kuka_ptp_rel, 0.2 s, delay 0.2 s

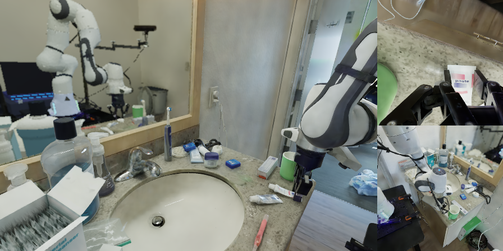R joints -22 11 -2 -155 4 168 -53, 369 -164 14, 1 0 -100, -41 91 -1, 36. Camera 239 441 409, 68 -65 -33, -68 -73 4

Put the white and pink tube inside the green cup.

PTP_REL {A1 -0.54, A2 -0.94, A3 0.51, A4 0.03, A5 -0.20, A6 -0.86, A7 0.14}
GRIP(0.4)
